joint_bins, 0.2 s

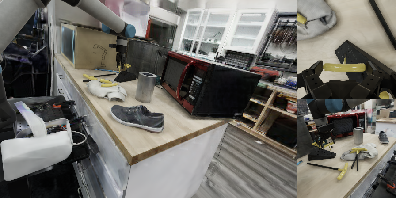R joints -164 -54 71 -103 -96 -155, 653 302 104, -2 -11 -99, 16 98 -11, 85. Camera 136 -660 325, 62 69 -37, 78 -60 19

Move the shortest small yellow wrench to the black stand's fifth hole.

128 128 128 128 128 128 255
